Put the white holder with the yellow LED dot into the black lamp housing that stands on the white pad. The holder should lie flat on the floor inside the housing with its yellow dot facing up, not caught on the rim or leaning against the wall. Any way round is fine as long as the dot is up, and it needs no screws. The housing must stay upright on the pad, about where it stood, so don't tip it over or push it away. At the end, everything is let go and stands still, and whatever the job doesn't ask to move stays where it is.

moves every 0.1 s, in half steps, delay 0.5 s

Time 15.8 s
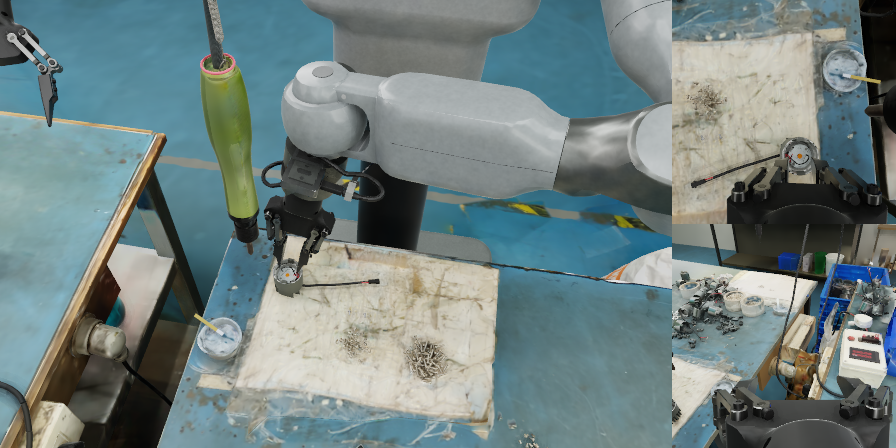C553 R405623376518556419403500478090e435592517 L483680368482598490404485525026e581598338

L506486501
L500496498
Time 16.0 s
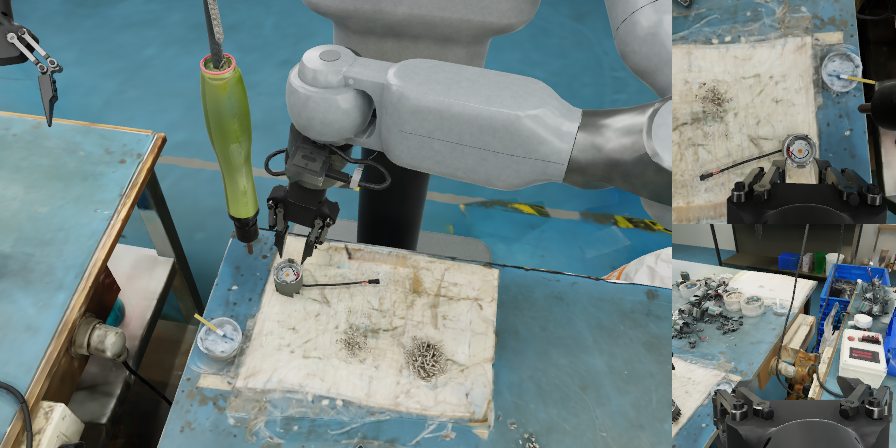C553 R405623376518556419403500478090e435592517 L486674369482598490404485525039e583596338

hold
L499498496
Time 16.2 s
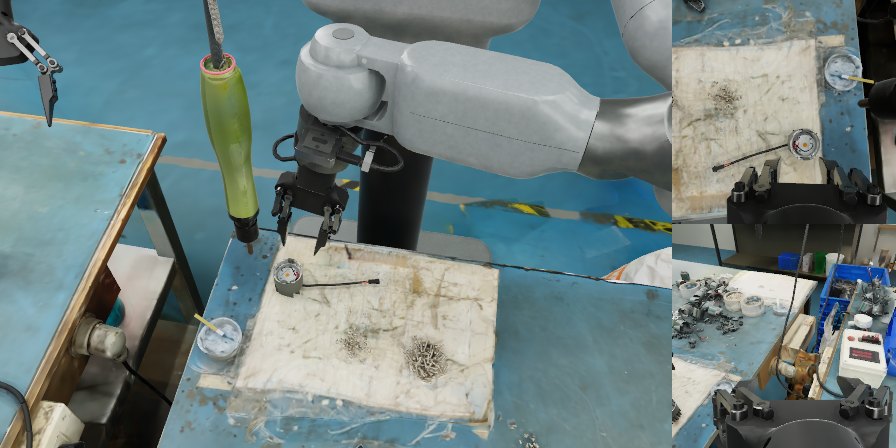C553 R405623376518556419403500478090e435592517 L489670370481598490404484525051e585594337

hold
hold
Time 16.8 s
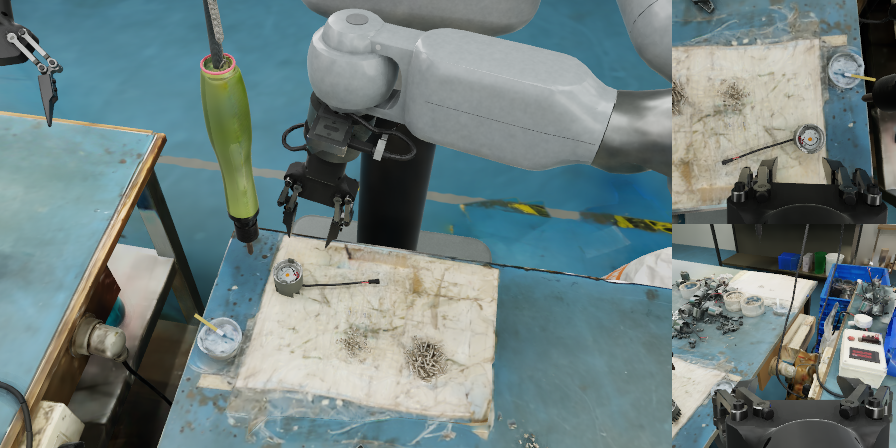C553 R405623376518556419403500478090e435592517 L490668370481598490404484525052e586593337

hold
hold
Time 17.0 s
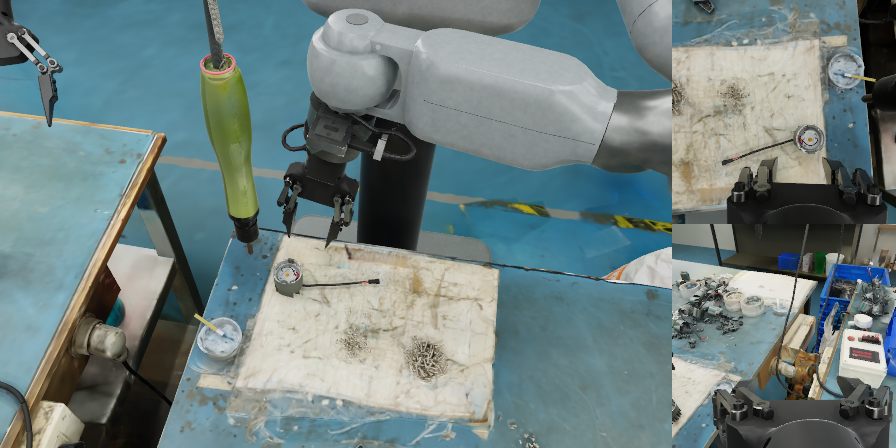C553 R405623376518556419403500478090e435592517 L490668370481598490404484525052e586593337

hold
hold
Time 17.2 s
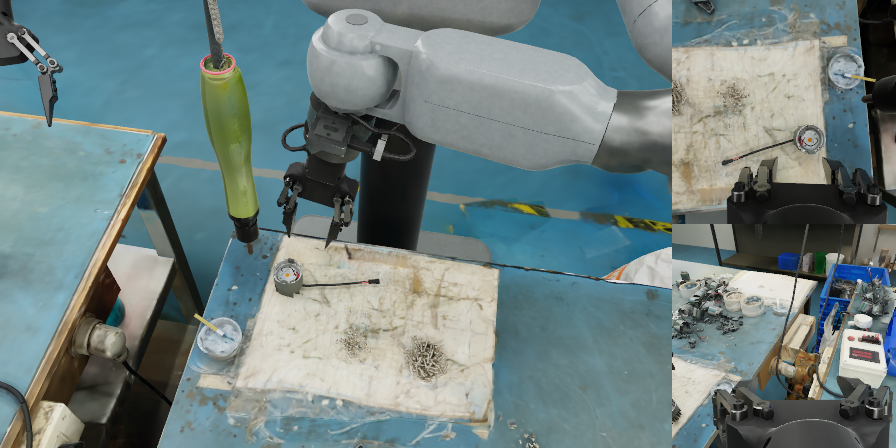C553 R405623376518556419403500478090e435592517 L490668370481598490404484525052e586593337

hold
hold
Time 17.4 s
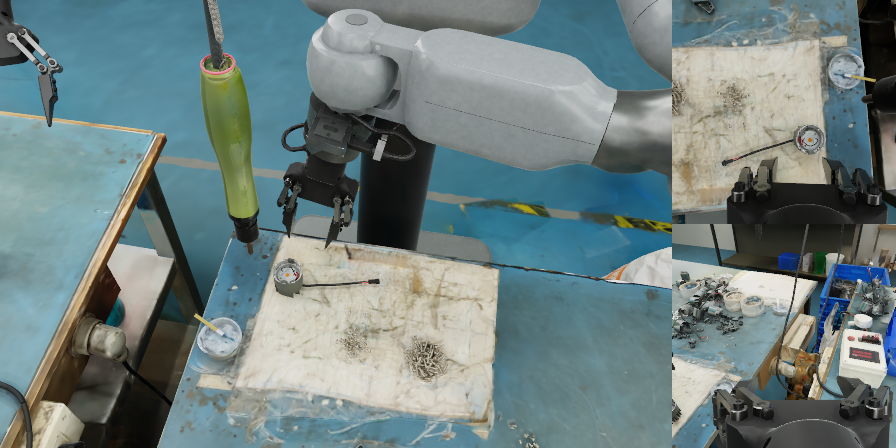C553 R405623376518556419403500478090e435592517 L490668370481598490404484525052e586593337

hold
hold
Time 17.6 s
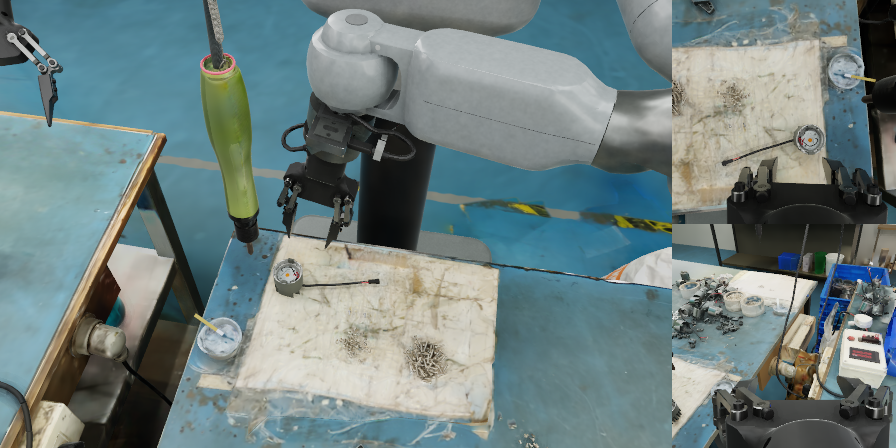C553 R405623376518556419403500478090e435592517 L490668370481598490404484525052e586593337

done
